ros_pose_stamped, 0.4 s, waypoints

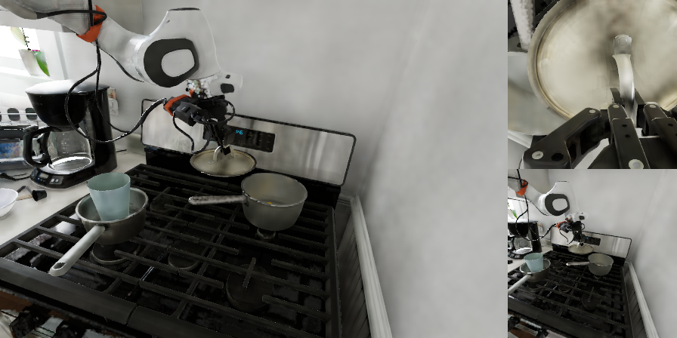R 702 -266 219, 31 -15 -94, 43 90 0, 13. Camera 123 -601 486, 83 34 -43, 42 -90 11
pose: {position: {x: 0.7018, y: -0.2665, z: 0.2186}, orientation: {x: 0.215, y: 0.961, z: -0.039, w: 0.168}}
gripper: {position: 0.0127}

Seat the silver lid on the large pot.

pose: {position: {x: 0.7181, y: -0.3852, z: 0.2118}, orientation: {x: 0.251, y: 0.954, z: -0.036, w: 0.159}}
gripper: {position: 0.0003}
